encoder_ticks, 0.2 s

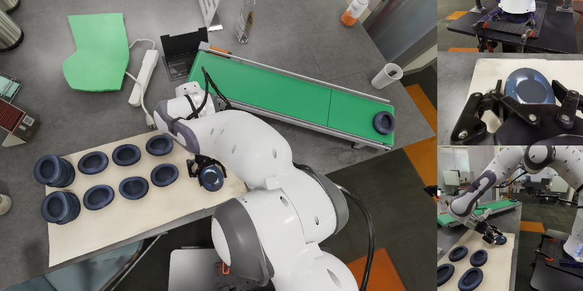R joints 11 52 10 -84 -6 78 4, 422 145 19, -80 -28 -53, -33 94 -1, 88. Camera 291 202 818, 32 -9 -94, -1 -100 9
2172,2642,2166,1091,1976,2941,2092,88

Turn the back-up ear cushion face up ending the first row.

2173,2647,2166,1100,1980,2937,2094,88
